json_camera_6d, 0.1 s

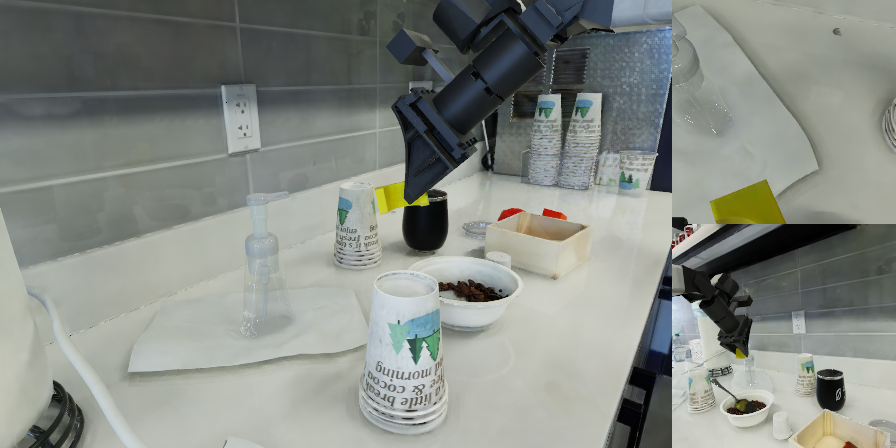R 102 -39 535, -63 56 54, 46 -29 84, 28. Camera 315, -3 -95 -31
{"arm": {"position": [0.102, -0.039, 0.535], "rotation": [-0.625, -0.776, 0.081, 0.463, -0.285, 0.839], "gripper": 0.028}}

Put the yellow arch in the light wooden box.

{"arm": {"position": [0.168, -0.038, 0.578], "rotation": [-0.556, -0.814, 0.167, 0.602, -0.256, 0.756], "gripper": 0.007}}
